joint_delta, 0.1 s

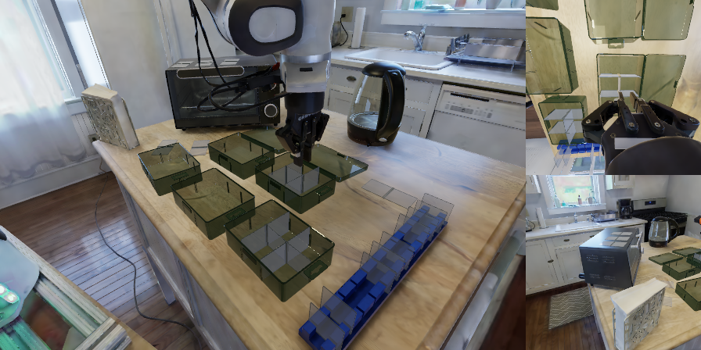R joints -25 21 -11 -116 9 138 68, 496 -354 88, 4 0 -100, 95 -32 4, 22. Camera 9 -560 384, 71 45 -54, 52 -85 -4

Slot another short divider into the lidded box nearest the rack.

R479501486539486447476501
